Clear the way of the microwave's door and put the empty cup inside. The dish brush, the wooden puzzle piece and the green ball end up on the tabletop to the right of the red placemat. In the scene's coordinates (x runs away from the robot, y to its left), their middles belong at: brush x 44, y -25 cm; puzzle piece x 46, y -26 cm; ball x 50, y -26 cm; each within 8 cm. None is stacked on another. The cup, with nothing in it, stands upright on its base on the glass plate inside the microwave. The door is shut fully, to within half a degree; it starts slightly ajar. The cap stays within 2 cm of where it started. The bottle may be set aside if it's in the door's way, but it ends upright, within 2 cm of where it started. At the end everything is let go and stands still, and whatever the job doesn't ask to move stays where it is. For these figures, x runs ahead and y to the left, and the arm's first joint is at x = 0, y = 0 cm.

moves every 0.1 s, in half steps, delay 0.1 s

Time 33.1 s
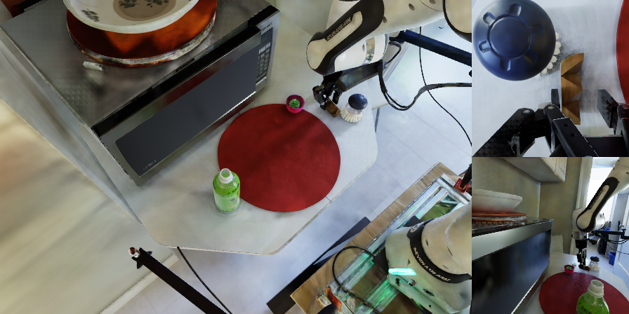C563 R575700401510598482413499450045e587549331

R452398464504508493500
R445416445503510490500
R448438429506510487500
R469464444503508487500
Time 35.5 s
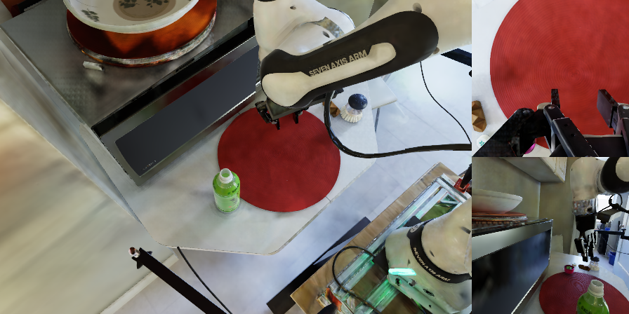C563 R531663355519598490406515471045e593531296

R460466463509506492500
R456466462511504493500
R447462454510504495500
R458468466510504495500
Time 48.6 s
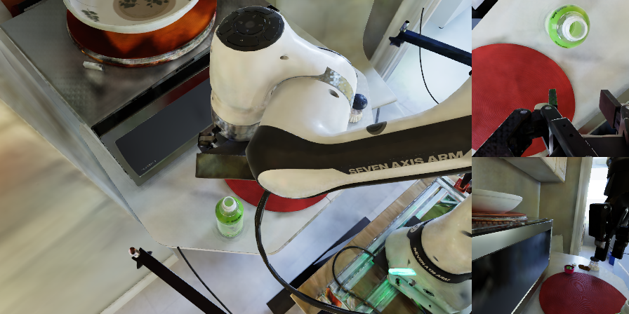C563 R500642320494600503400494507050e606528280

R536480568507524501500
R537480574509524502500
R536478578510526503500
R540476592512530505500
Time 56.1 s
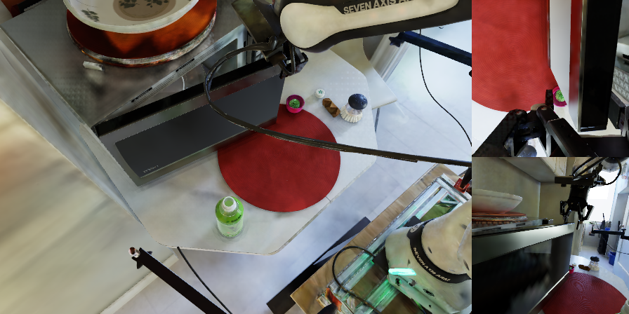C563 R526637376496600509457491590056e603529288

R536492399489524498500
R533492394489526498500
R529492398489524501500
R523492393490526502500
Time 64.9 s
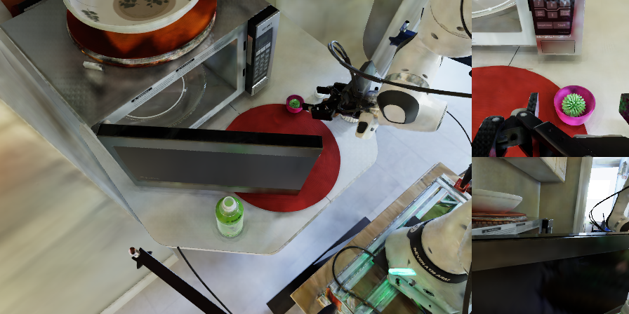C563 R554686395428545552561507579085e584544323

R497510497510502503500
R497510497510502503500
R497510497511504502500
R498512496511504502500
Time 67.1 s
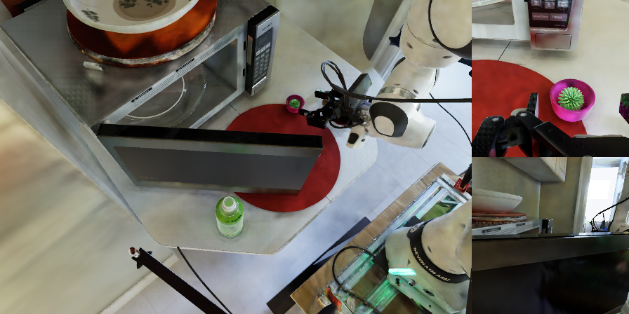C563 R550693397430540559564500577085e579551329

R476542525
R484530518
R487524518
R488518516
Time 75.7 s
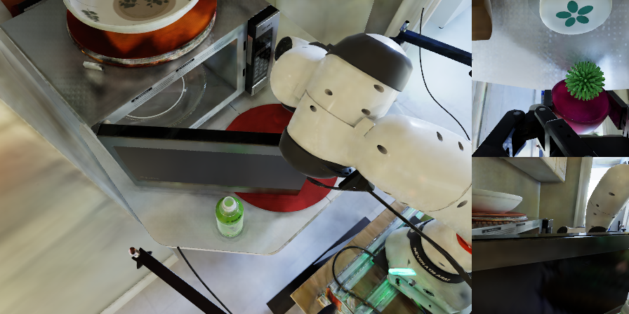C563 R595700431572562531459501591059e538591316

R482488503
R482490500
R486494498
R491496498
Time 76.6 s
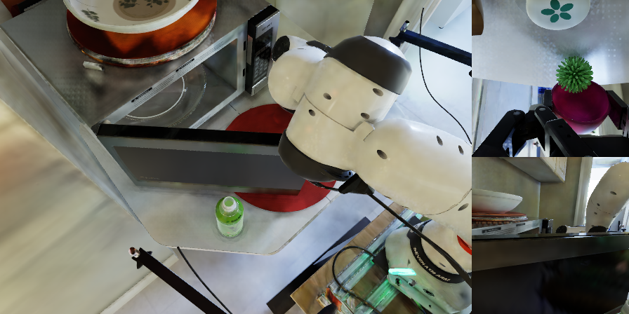C563 R592698432572561533458500591059e537591315

hold
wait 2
R501476498
R506452500
R480432480494502516490
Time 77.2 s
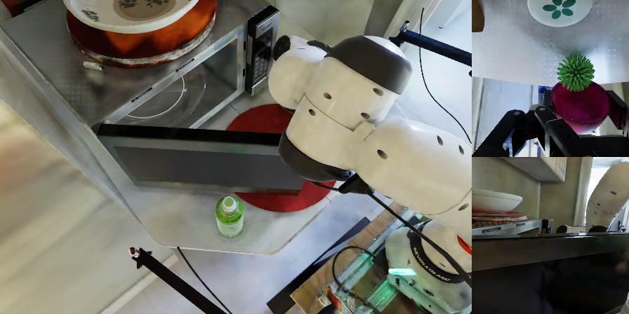C563 R593695433572561533459499591059e539587314

R454422458489504528490
R428436436485504539490
R415450421481506547490
R426470423480506541490
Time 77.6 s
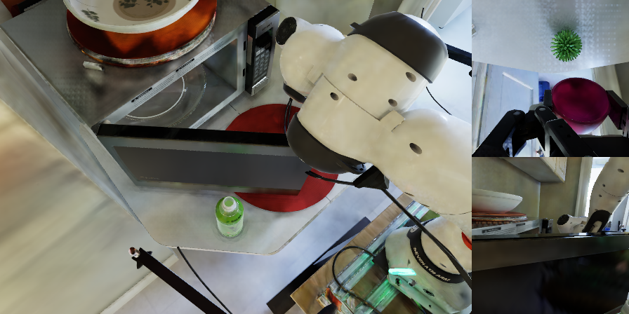C563 R585686428562572531461495592059e543574312

R425480422481508544490
R420488421479508546490
R431494433483508538490
R425492433483508541490
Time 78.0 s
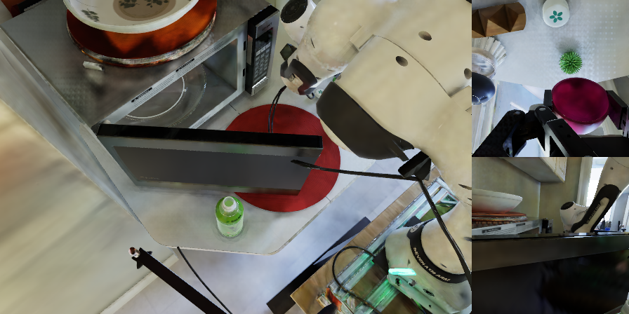C563 R577683421550583525465494593059e550561310

R420490431482508545490
R433494443485508539490
R430492440485508542490
R426490439484510547490
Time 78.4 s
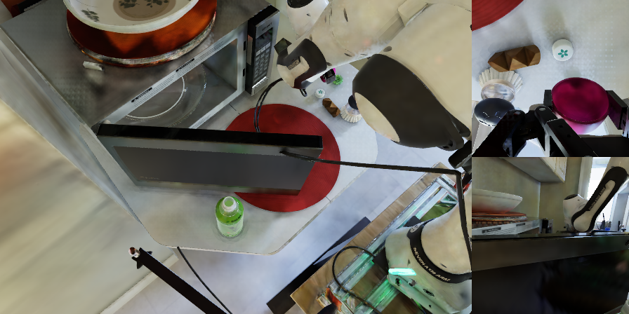C563 R566681413534592518471492595059e559551308

R442494451486508538490
R437494451485510542490
R431494449487512546490
R423498445484514552490
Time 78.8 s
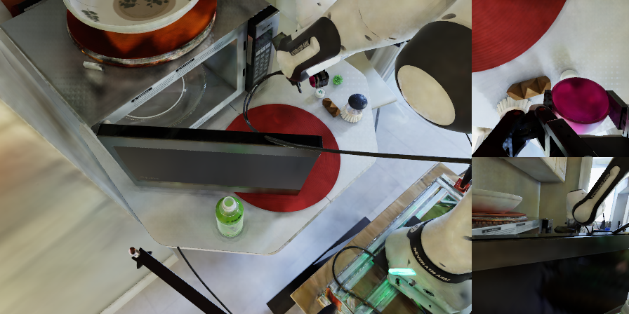C563 R556680406516598511477493597059e568545308

R421498445486516554490
R422500449489518556490
R426502455490518555490
R427504459493518554490
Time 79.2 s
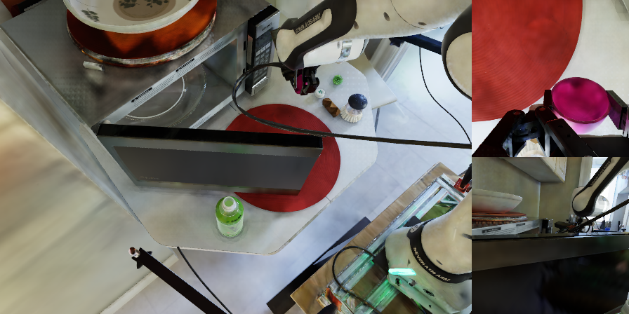C563 R545680400493600504486495599059e574541309

R428506464494518553490
R427508469496518554490
R426508473497518553490
R425510477498516551490
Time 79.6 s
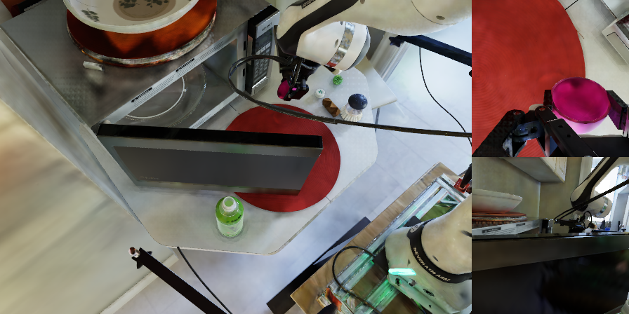C563 R532679394465594502496496600059e579540311

R423510479500516550490
R421512482501516551490
R416512484500516552490
R414514487500514552490
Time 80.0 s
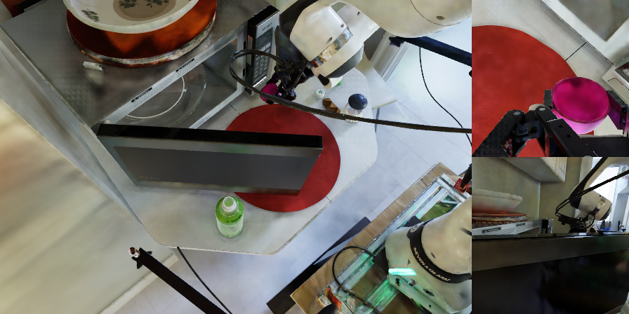C563 R519677391442581506504495600059e580540312

R414518492500514552490
R412524498501514551490
R410528504502514549490
R408532508502514549490
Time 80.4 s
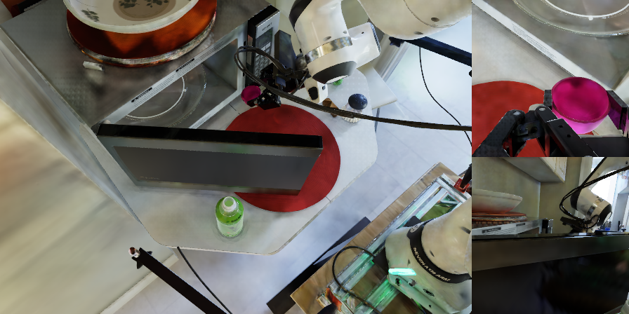C563 R505674387422562510510497599059e579542315

R409534511504514551490
R408538516504516548490
R409540520503516545490
R429544521501514533490
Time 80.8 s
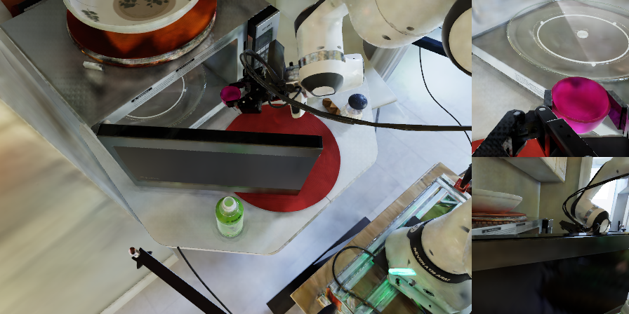C563 R490672386409538514514498599059e574547319

R429546524501514527490
R424544527500516524490
R431542528500516518490
R427548530500516513490
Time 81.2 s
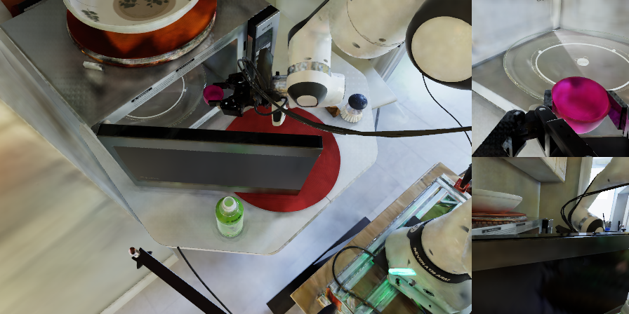C563 R478671387405524517518499598059e569552323

R422552533499516507490
R443552530499514504490
R438556529497514500490e459556523
R440562527498516496490
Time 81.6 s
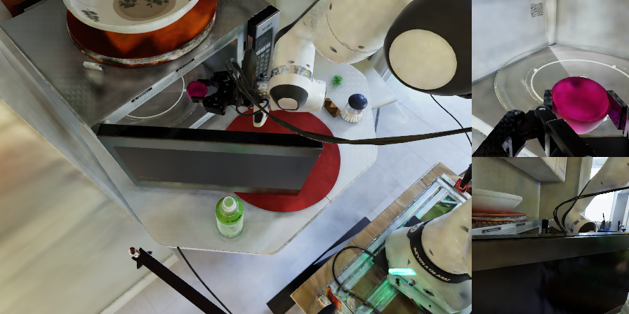C563 R467670389404518520520500598059e565557325

R451562526497516495490
R455570525496514489490
R464578524495514485490
R470580522493514484490
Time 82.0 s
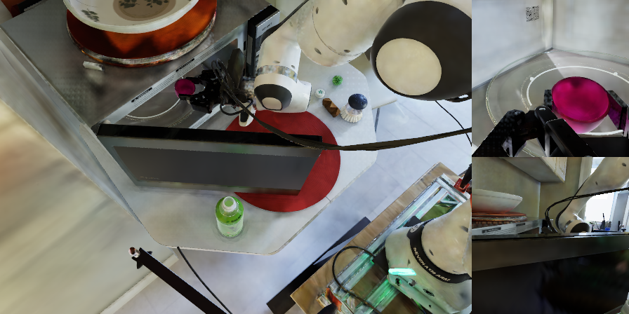C563 R458671392405520523524499597059e562560325

R474582518493512481490
R481584516490510481490
R487582512490510481490
R492578512489510485490
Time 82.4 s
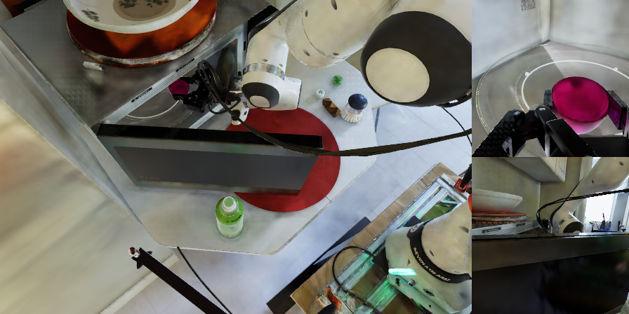C563 R455674393406525524525497597059e560562325

R492574509489510485490
R491570511489508485490
R489570509489508482490
R487566510489508485490
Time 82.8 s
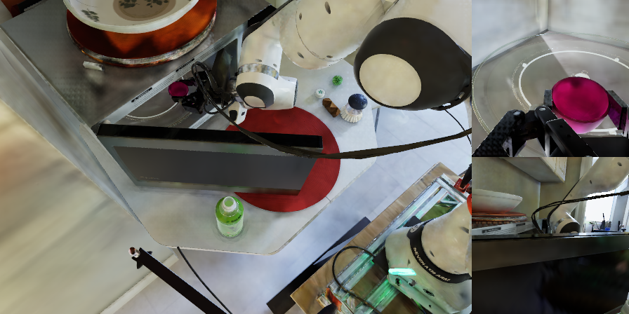C563 R455677394408530525526498597059e558563325

R488558508489506488490e480536511
R489550507492506491490
R496550505494504492490
R500548503492504493490
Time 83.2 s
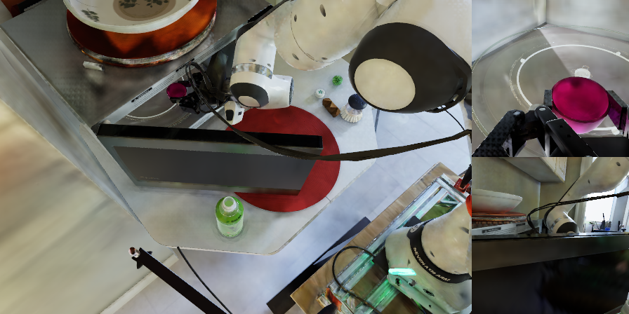C563 R453679394409533526527498596059e557565325

R502548504492504493521
R504546501494504495521
R504540498495502496521
R504528498497502497515
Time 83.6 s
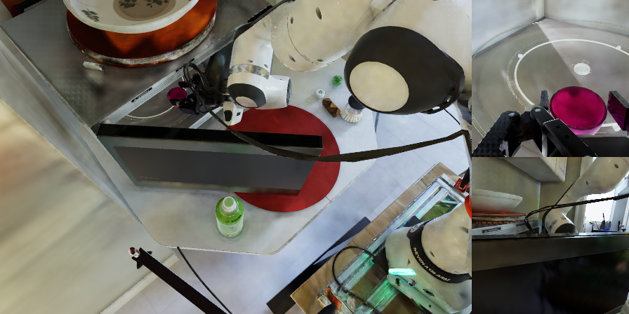C563 R453684395410536526527500596077e556567326

R503514500498502499505
hold
R500492503
R502492501
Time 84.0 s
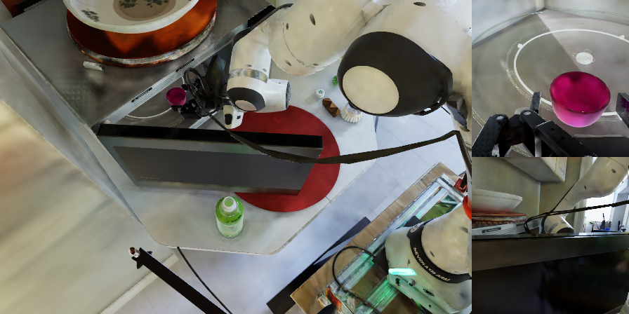C563 R453685395410536526528500596080e555569327

R503492500
R504494498
R504494498
R504494498
R504494498
R504494498
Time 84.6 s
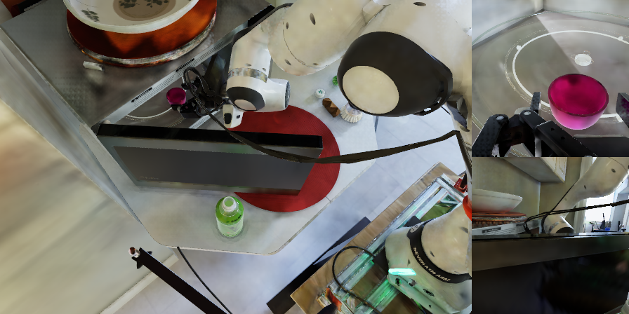C563 R453685395410536526528500596080e555569327

R504496498
R504496495
R504498495
R503500497
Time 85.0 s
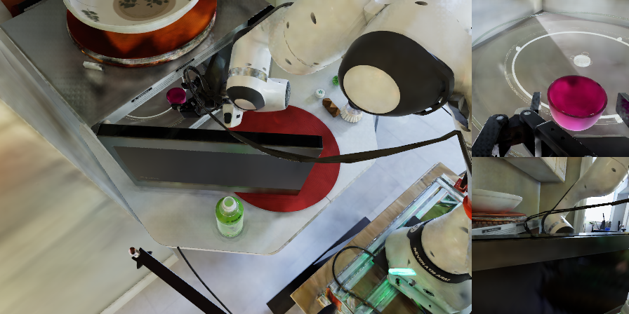C563 R453685395411536526528500596080e556568326

hold
hold
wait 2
R521498494
R543496487
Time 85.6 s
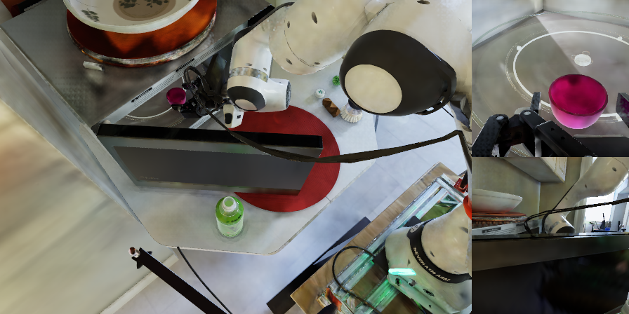C563 R454685394411537526528500596080e557567326

R569490480
R585482475
R568480479
R569470475499496502500
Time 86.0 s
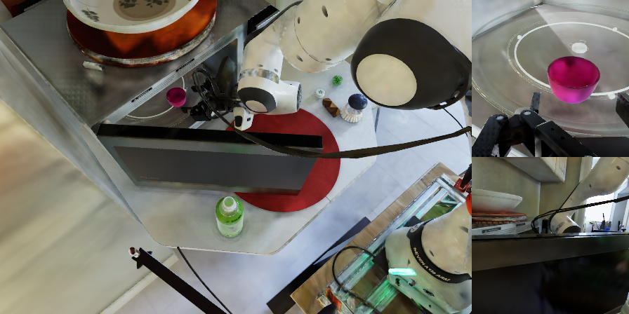C563 R463685392412538527529500596080e560563326

R570462471498494499500
R571456466498490496500
R577448463498488493500
R581442461498488490500
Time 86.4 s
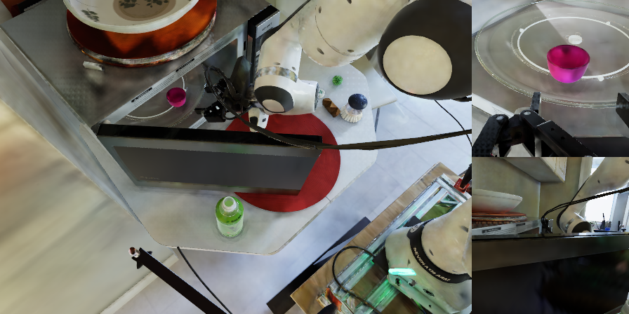C563 R475681388413541526527498596080e566554323

R585440459495488488500
R564452468493490489500
R574442460492490485500
R589432452490488481500
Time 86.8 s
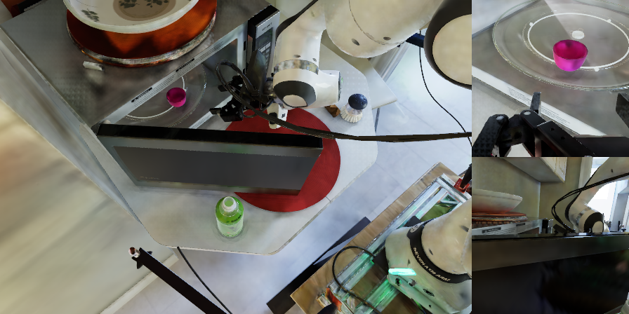C563 R484675384414546522524497597080e574546317

R603418441490488475500
R611402435489490472500
R611390429491492471500
R608386424490492468500
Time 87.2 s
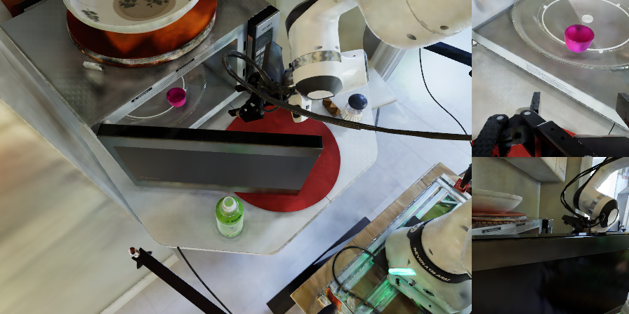C563 R500666376421560515517498598080e586537306

R600384417490492465500
R592382411490492465500
R585380407492494464500
R585380404493496462500
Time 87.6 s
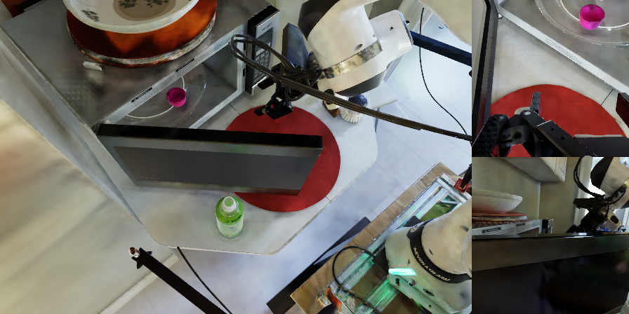C563 R515651366434575508511499599080e603529288

R586380405493498462500
R594380406493500459500e614536300
R597384402491500458500
R600386402491502455500
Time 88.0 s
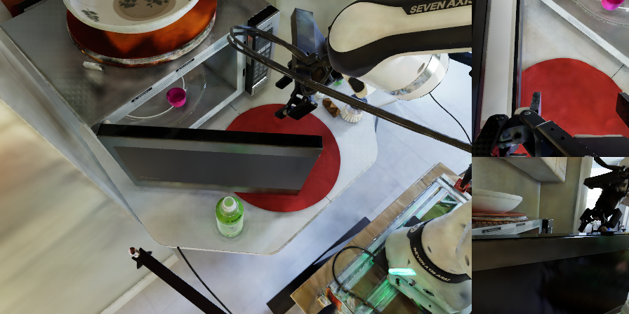C563 R525636352450586503506500600080e619531265

R589396397492502451485
R575404391495504448485
R547424396496504449467
R522440403498504453477
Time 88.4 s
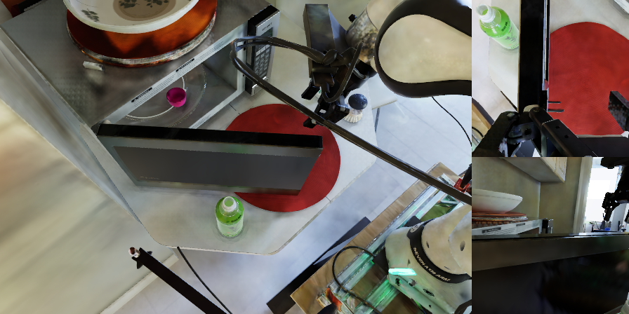C563 R536624335471596499503503600065e626539244

R508458433500504463479
R488474440499504467466
R474486441499504470477
R458502438499504470460
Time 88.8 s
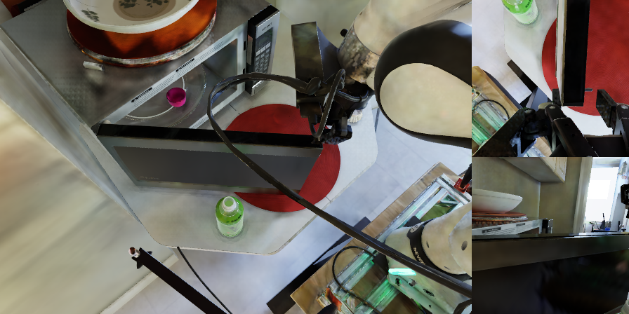C563 R536622322489599500504501600032e627543237

R450512439499504473467
R457508455498504480477
R465518473499502486484
R474522488497502492494
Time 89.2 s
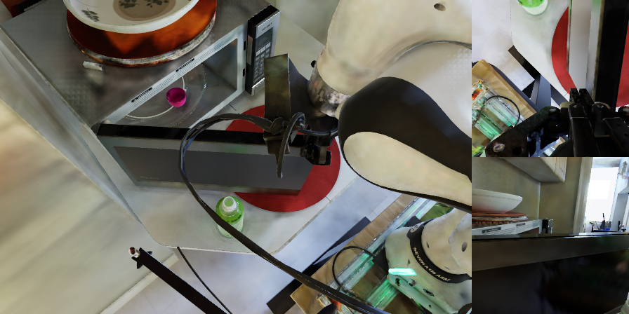C563 R532627315498600501504499600002e624542238

R475524495497502495500
R477526499
R477522499
R477518499
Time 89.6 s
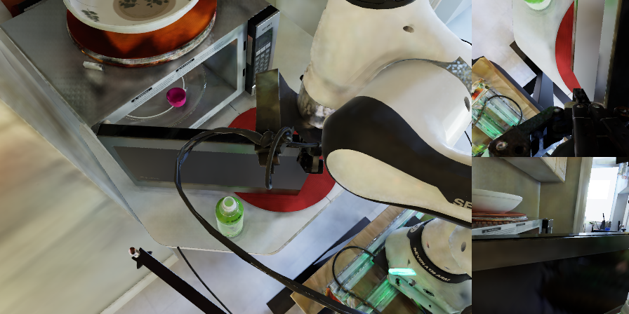C563 R532633315500600500504500600000e622540240

R477512499
R477508496
R477506496
R475506495
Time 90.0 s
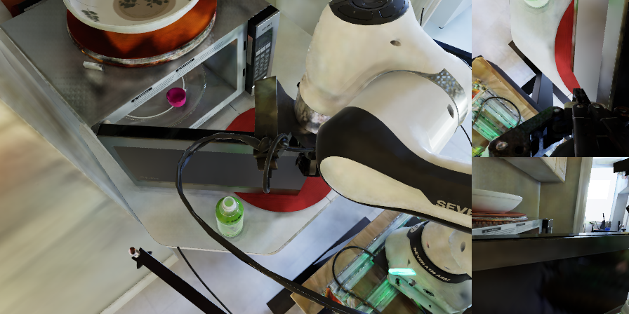C563 R533636315501600500504500600000e621540241

R474504493
R474500493
R472494492
R472490492
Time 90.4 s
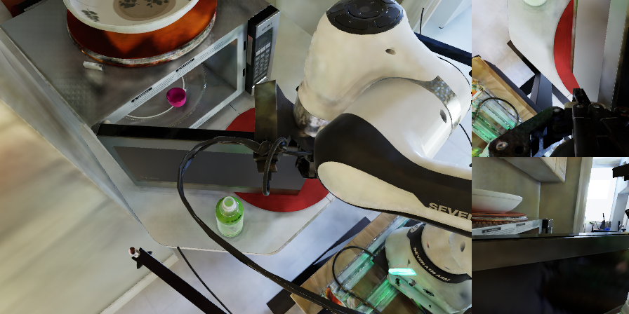C563 R533638316501600501504499600000e621539241

R472488492
R472488492
R472488492
R475488492
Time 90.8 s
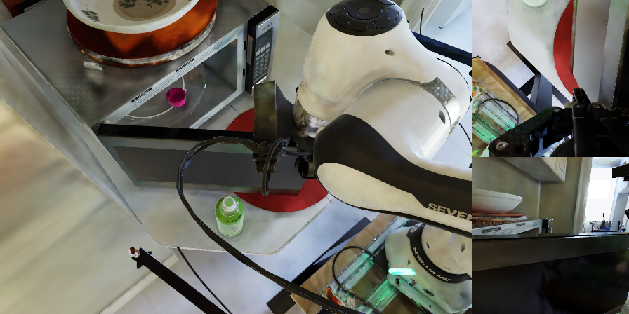C563 R532638315501600501505499600000e621539242

R481488494
R487492497
R494494500
hold
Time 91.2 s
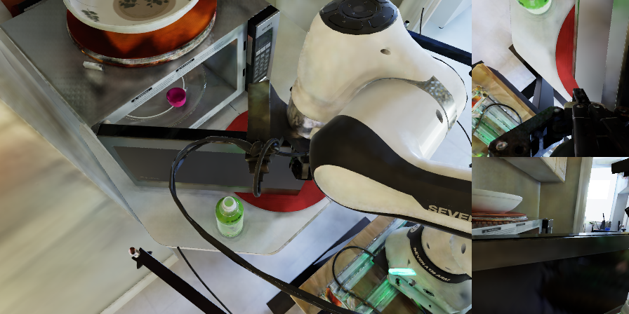C563 R529637315499600500505500600000e621538243

hold
R506500500
R504500498
R504500498
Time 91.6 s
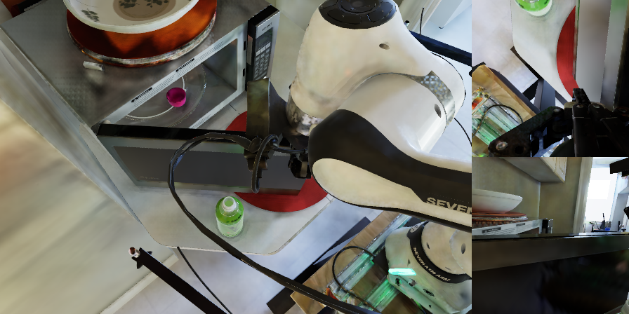C563 R529636315499600499506501600000e620537245

R506500500
R506500500
R506500500
R506500500
R506500500
R509500521
R512500542501496498500
R514500570501490498500
R514502594501482498500
R505504589501482498500
R498504598500478500500
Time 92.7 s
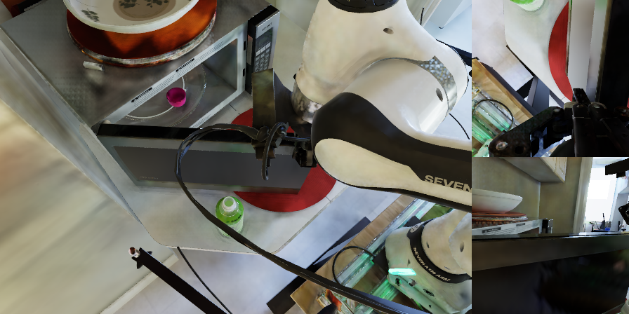C563 R532636323500600500501500600000e618536247

R491504603500474500500
R488504600500474500500
R484504608500472500500
R480504612500470500500
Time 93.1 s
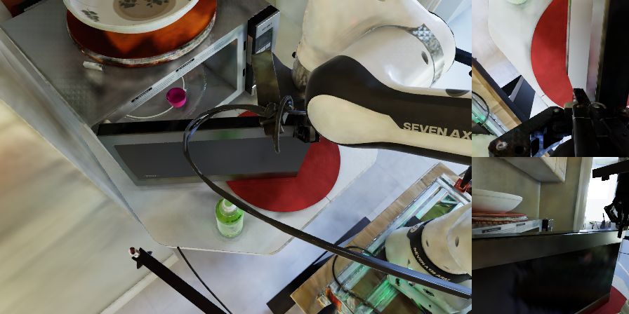C563 R532636335500600500490500599000e613533255

R478506605500472500500
R473506608500470500500
R470508611500470500500
R470506606500470500500
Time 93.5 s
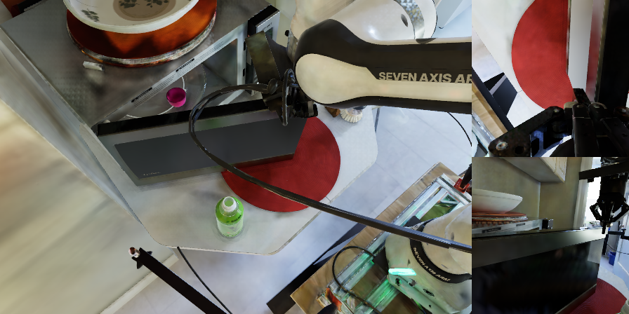C563 R530636349500600500475500597000e607529267

R466508608500470500500
R462508609502470501500
R461508604502472501500
R457510605502470501500
